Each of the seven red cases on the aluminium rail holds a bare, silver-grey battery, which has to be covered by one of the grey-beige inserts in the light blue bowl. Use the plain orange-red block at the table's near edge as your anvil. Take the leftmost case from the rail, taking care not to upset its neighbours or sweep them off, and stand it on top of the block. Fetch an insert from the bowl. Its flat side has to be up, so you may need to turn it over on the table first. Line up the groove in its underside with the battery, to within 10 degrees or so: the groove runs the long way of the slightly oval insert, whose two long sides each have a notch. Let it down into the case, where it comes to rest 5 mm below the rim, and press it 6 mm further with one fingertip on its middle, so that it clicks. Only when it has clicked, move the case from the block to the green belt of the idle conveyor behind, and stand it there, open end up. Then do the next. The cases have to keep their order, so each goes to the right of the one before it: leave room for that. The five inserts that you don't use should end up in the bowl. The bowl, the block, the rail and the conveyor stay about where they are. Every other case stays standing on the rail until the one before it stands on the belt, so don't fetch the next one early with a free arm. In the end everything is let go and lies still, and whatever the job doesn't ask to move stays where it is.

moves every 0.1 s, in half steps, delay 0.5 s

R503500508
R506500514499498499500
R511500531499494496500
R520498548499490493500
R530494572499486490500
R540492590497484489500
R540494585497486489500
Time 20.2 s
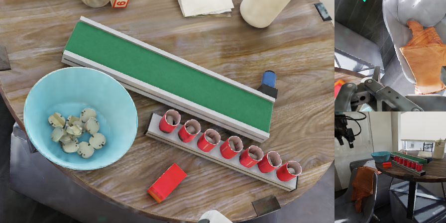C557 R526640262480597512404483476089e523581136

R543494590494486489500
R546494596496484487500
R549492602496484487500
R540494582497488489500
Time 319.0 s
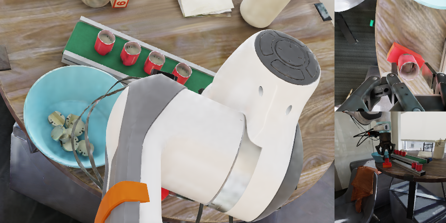C557 R557664312501600500525500597053e519572200

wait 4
R500492497
R500484497
R500468497
R500452497
R499442501500498500500
R497438503501496501500
R490446507501486501500
R487456510501476501500
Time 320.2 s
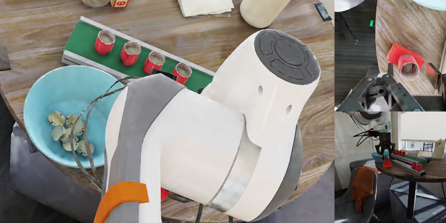C557 R557663311500600500524500597054e519571199

R479468513503466503500
R475474517503458503500
R466480520506454503500
R461482523507450504500
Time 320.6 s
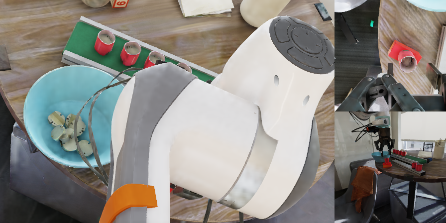C557 R556655311500600501522499598054e519571197

R455486526507450504500
R451490530509450506500
R448496533510450507487
R446500537511448508487
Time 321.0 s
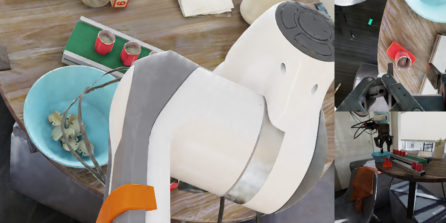C557 R554651312500600502503498600054e519571196

R445504538513448507490
R444508540513450507500
R444516540513450504500
R444522540513450504500
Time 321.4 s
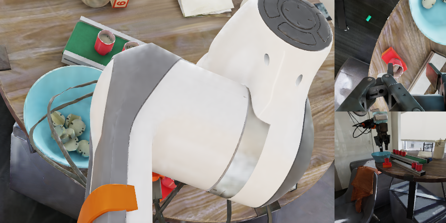C557 R547650314498600503477497597051e519570196

R444526540513450504500
R445530541513450504500
R446532540513452504500
R449532540513454504500
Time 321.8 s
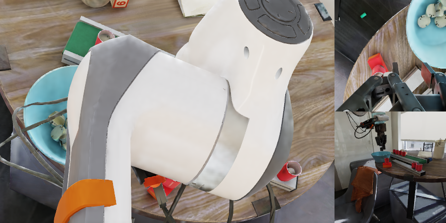C557 R540650318496600506452492587041e518571196

R451534538511458503500
R455534537511462503500
R458536537511468503500
R461536534510474504500
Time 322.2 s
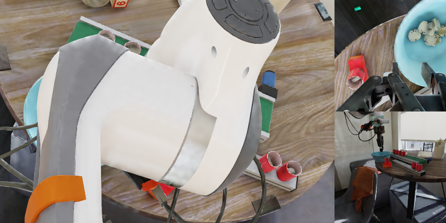C557 R532653322493599509430489571041e517571197

R465538533508482503500
R470536530507488504500
R479530527506494503500
R485528524504496504500
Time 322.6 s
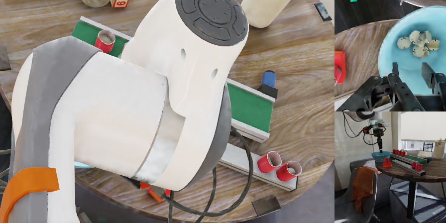C557 R525657325492599511417487554041e516571199

R487524521504498504500
R490524521504500504500
R492524520506502506500
R493524518506502506500
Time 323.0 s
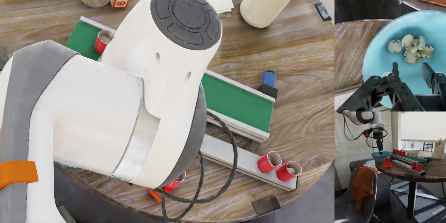C557 R521661327491599512412486546041e515572201

R493524518504502504500
R494522517504502504500
R494518517504502504500
R494514517504502504500
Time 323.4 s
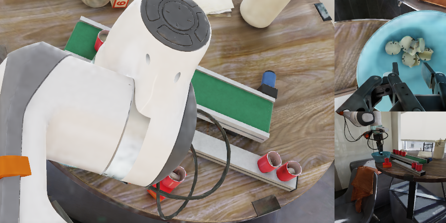C557 R520664328491599512412486545041e514572203

R493510516504502504500
R493508516504502504500
R493508516504502504500
R494508517504502504500
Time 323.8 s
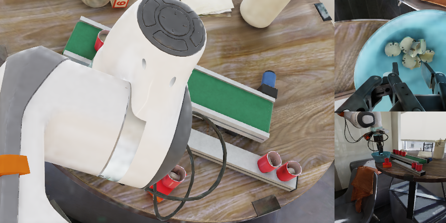C557 R520666328491599512412486545041e514572203

R496508513
R499506510
R501502504
hold
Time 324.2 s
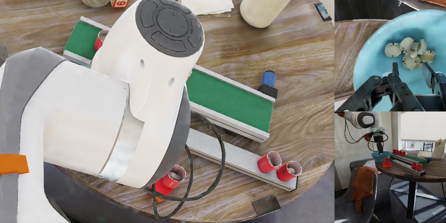C557 R520666329491599512412486546041e514572204

hold
R503496500
hold
hold
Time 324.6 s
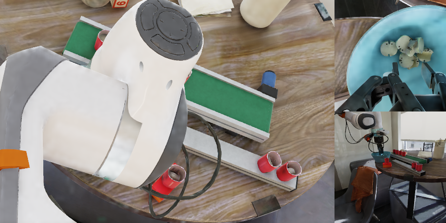C557 R519667330489598514413484546041e513573205

hold
hold
hold
hold
R499504501500500500490
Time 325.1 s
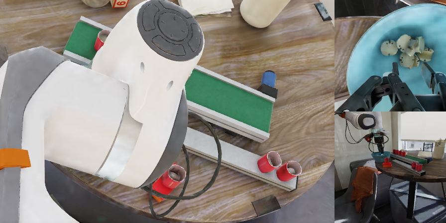C557 R520667330489598514413484546041e513573205

R499512501499500501490
R497518503499500501493
R499518501
R500522503
R499526504
R499528504499500501500
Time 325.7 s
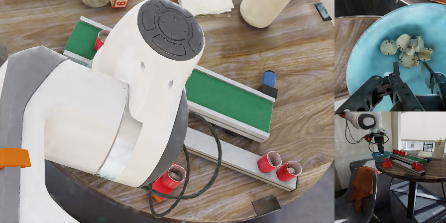C557 R519667331489598514413484546031e513573205

R499524504
R500520503
R503514503
R503510503
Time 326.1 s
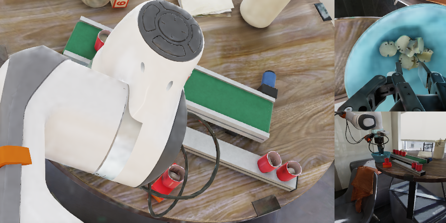C557 R519669331488598513413483546032e513573206

R501508501
R500508503
R500508503
R500508503
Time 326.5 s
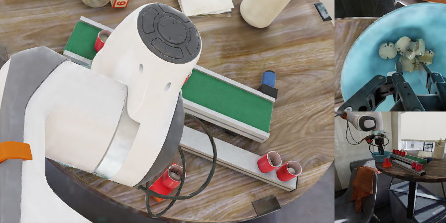C557 R519670331487598513413483546032e513573207

R500506500
hold
hold
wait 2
R499504499
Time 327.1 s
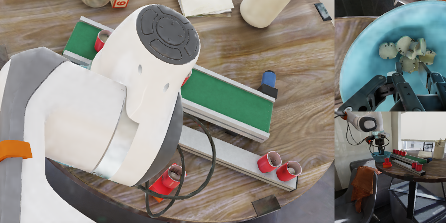C557 R519672331488598513413483546032e513574207

R499510501
R499516501
R499514501
R499510499
R499506499
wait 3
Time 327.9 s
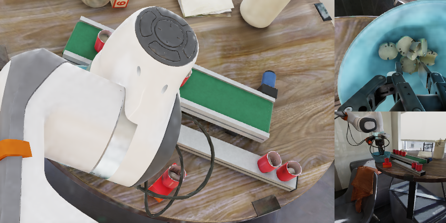C557 R519673332488598513413483546032e513574208

hold
R500502500
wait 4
R500502500499498499468
R500502500499498499468
R500500500499500499471
R500502500499500499478
R500502500499500499478
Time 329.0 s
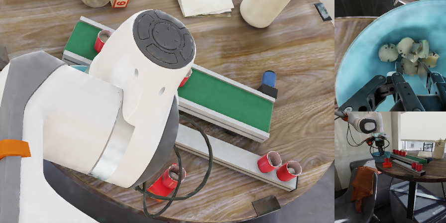C557 R519674331488598513413483546032e512574208

R500500500499500499478
hold
hold
hold
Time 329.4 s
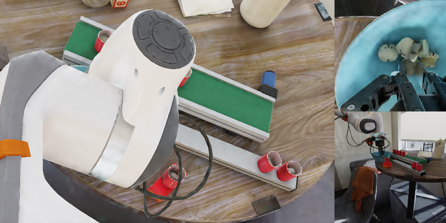C557 R518674332488598513413483545022e512574208

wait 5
R503494500
R504486501
R507470501
R510454501
R516442499500508500490
R523438494499516499490
R531438486496526499490
R535442481494536497490
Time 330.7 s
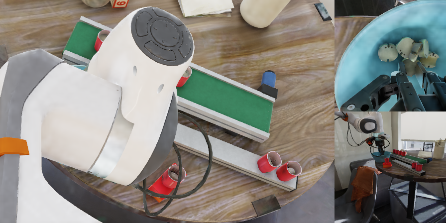C557 R518673332488599512412484545022e512574209

R541444476493544496490
R544448473491548494490
R547450470493552493490
R548452469494552494490
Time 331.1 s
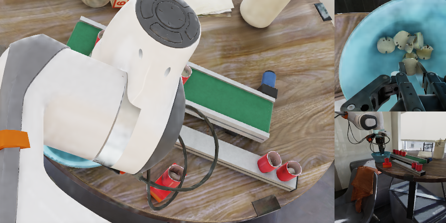C557 R520667332490599511414485549022e513574208

R551456466496554493490
R551458463496554493490
R554462460496554493490
R554464460497552492490
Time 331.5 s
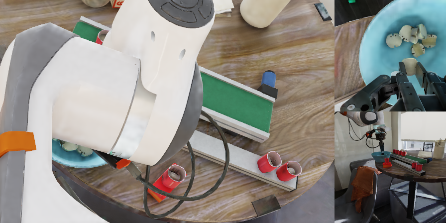C557 R526661330496600508427491568022e513573206

R555466459499552493490
R555468459500552492490
R555472459500552492490
R552476459500552492490
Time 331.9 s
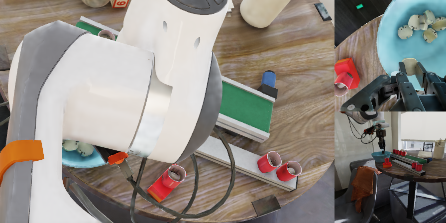C557 R533657326502600505447497585022e514573204

R551480460503552492490
R548482460503550492490
R544486462503546492490
R541490462504540493490
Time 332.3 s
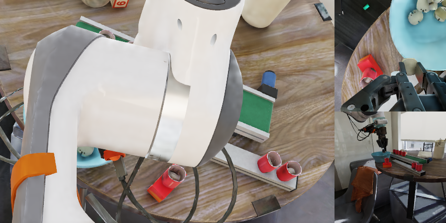C557 R541653322509600502471500596022e515572202

R535496464504534496490
R531500463504530496490
R528504463503524497490
R524506465503518500490
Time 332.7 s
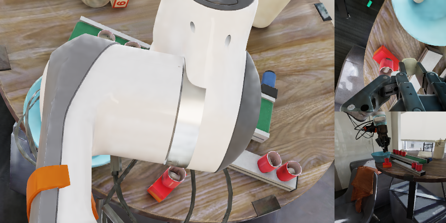C557 R549652318516599499496501600022e516572201

R514504469503512500490
R511508472504508501490
R507510473504506501490
R504510476503504503490
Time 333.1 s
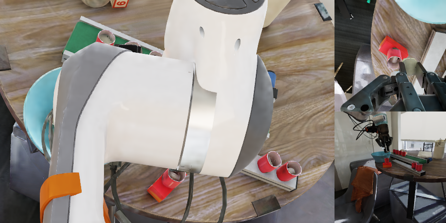C557 R555652316520598498512500599022e517572200

R503514480
R501514484506500503490
R500516489506500503490
R501514490506500503490
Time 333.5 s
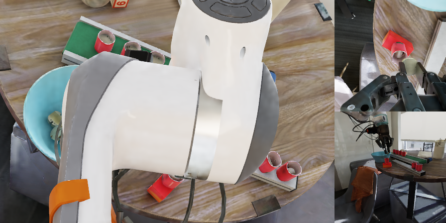C557 R557653314521598496517501599022e517571200

R500510492506500503490
R500506492508500503490
R500502494508500503490
R500502492507500501490
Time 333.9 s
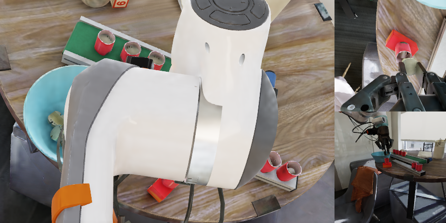C557 R558655312521598495518502598022e517571200

R500500492506500503490
R500500492506500503490
R500498492506500503490
R499498493
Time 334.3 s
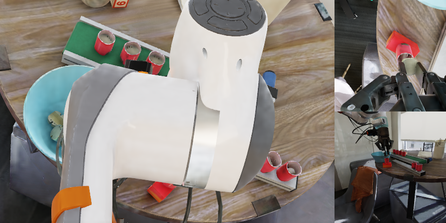C557 R558657312521598495518501598022e517571200

R497498494
R497500497
hold
hold
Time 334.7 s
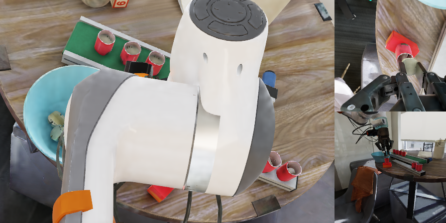C557 R558657312520598496518500598022e518571198

hold
hold
hold
hold
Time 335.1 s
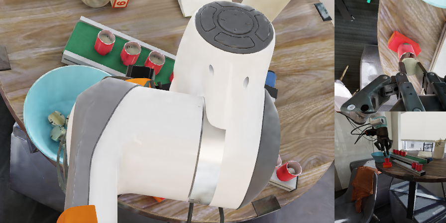C557 R558656311519598498518498598022e518571196

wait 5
R500498503
R500498503
R500496503
R501496501
hold
hold
